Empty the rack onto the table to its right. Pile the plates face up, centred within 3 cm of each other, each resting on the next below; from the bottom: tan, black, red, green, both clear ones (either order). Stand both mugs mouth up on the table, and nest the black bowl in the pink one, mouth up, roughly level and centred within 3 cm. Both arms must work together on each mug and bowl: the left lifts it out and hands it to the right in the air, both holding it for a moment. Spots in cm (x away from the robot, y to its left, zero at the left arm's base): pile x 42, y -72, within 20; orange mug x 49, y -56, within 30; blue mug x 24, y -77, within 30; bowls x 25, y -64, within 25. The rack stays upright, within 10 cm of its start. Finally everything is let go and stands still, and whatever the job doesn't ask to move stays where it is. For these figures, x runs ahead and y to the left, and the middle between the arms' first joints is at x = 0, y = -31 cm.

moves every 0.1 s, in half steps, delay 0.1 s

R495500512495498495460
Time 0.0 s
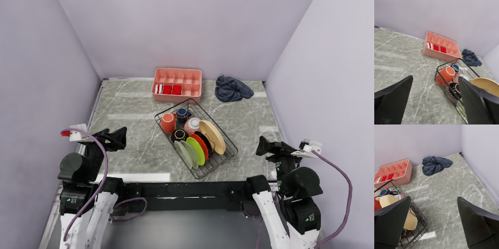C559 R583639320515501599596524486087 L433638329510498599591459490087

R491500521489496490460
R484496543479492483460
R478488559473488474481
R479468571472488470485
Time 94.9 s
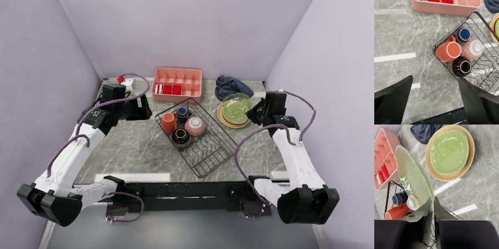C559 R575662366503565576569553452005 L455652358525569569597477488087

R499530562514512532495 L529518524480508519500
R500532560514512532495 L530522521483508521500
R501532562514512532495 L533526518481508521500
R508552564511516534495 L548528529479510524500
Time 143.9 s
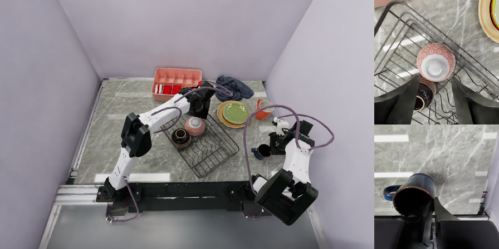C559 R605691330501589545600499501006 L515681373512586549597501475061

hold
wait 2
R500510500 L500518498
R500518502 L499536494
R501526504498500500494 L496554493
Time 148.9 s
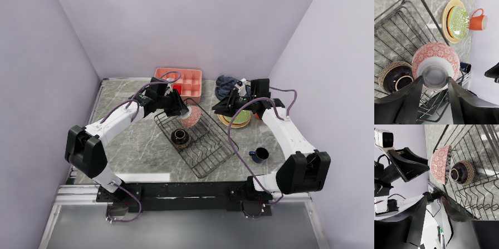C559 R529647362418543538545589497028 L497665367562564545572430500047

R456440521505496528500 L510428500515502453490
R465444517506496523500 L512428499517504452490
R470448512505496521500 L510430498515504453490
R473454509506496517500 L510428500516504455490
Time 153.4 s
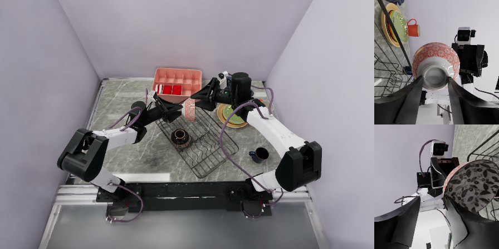C559 R508637364411525537528596503051 L495656365584502554501400503047

R480542501491504496500
R486540501493504496500
R492538502493504496500
R499536502493504496500
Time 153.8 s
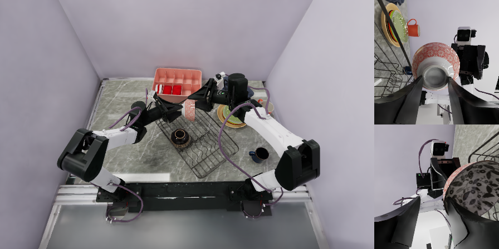C559 R505637364411525537528596503051 L495656365584502554501400503047

R499536502493504496500
R499536502491502496500
R498536500491502496500
R500532500493502498500
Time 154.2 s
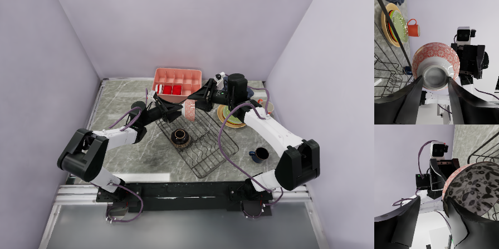C559 R505639364411526538529596502051 L495656365584502554501400503047

R500522500495502497460
R500508500498500500460
R499496502500500502460
R498496500500500502487
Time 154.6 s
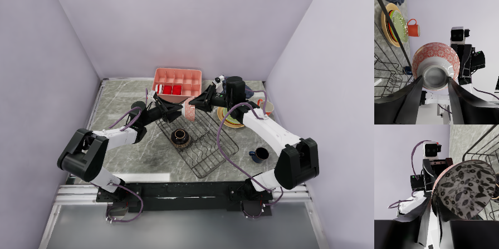C559 R505642364412528538530595498006 L495656365584502554500400503047

R500496498500500500494
R500494498500500502495
R500494498500498502495
R500496498500498500495
R500494498
R500496498
R500496498
R500496498
R500496498
R500496498
R500496498
R500496498
R500496498
R500496498
R500496498
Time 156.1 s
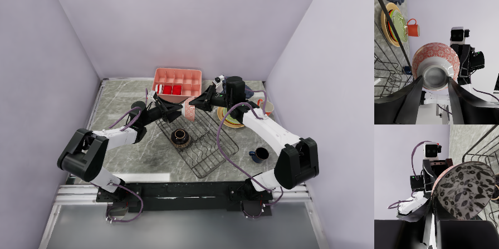C559 R505642365412528538530595499005 L495656365584502554500400504047

R500496498
R500496498
R500496498
R500496498
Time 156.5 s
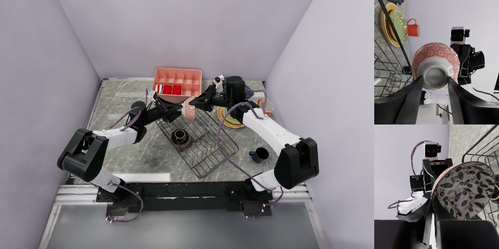C559 R505642365412528538531595500005 L495656365584502554500400504047

R500496498
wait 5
L500502500502500501522
L500502500502500501522
L500502500502500501521
R501496504 L500504500493500498500
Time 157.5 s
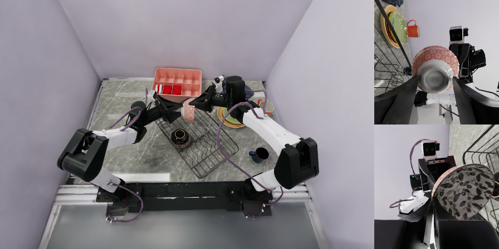C559 R505642363411529535530595496004 L495655365584501554502400498067

R502496508508504500500 L500506500489500497500
R500496510510504500500 L500506500489500497500
R500496508510504500496 L500506500489500497500
R502496508510504500496 L500506500489500499500
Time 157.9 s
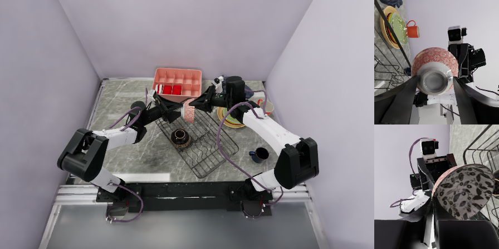C559 R505642363411529535529595496004 L495655365584501554501400499068

R502498508508504500497 L500506500491500498500
R501500506506502499497 L477506498494500500500
L452508498
R523500501 L453516493499504519500
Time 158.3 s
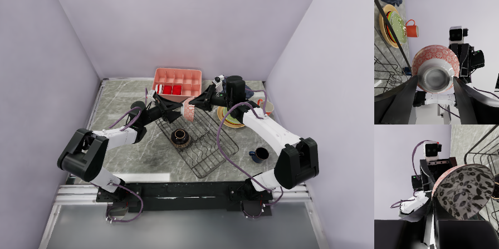C559 R505641364412528538529596498004 L494655366584501555500400502068

R545494499501500496497 L465524482502510533500
R568502500500502484497 L491530465506520548500
R585508493499502469496 L505528464512524555500
R587514486498500457497 L508532467513524559500
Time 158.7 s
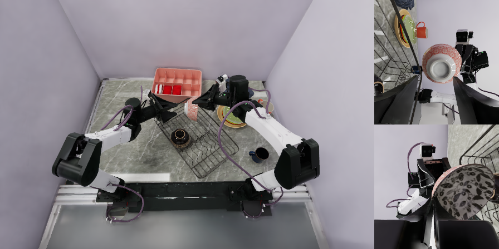C559 R512643367415532541535594498004 L489657366584514553515401502068

R587520478498498449497 L508540465511524561500
R590534473494500444497 L509548461510526564500
R598550471491502440497 L507546461510524564500
R604558472489504441497 L503546464512522563500
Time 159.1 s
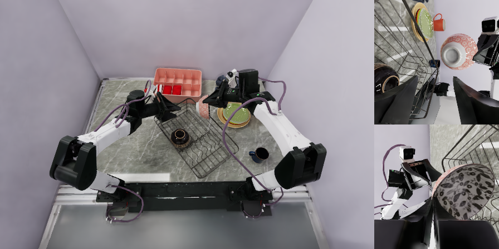C559 R523643367425549543555583501004 L491661364583533545540408495068

R607560473487504441497 L500548465512520563500
R582550475487502456497 L495542472508516549500
R581548476487502456497 L492544475506514548500
R583552477485502456497 L490546478504514549500
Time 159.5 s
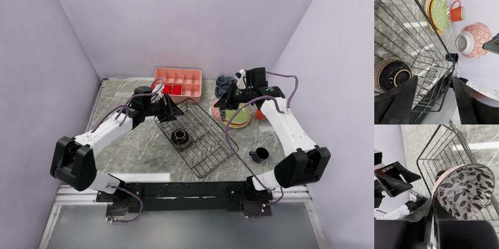C559 R535649366439565545573568500004 L492664361577549541559420487068

R580548480486502462497 L493542481505514544500
R586550483484504461497 L495538479507514544500
R589556484484504461497 L493538479507514544500
R589556484482502461497 L493534481507514544500
